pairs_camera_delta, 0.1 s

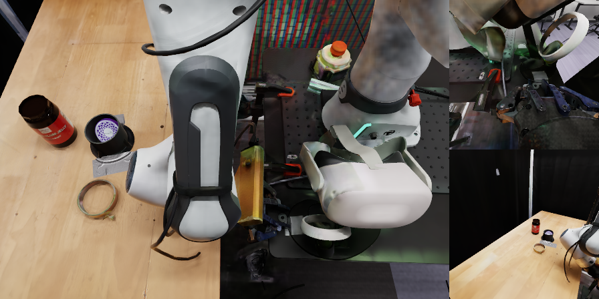R 127 147 624, 81 32 49, -8 89 -46, 33. Camera 621, 0 -46 -89

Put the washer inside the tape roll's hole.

position x=-3 y=+1 z=+5 rotation rx=+0.4 ry=+0.0 rz=-0.6 grip=-6
